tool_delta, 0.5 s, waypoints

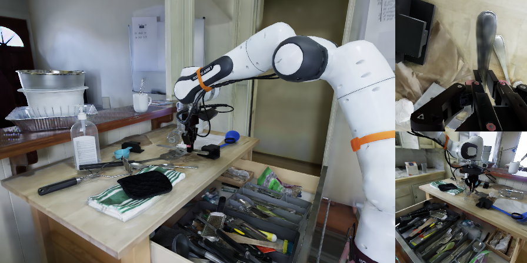R -28 361 980, 0 100 0, -34 0 -94, 16. Camera 430, 0 28 96, 100 -1 0

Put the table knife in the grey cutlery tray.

R707487486500500521484
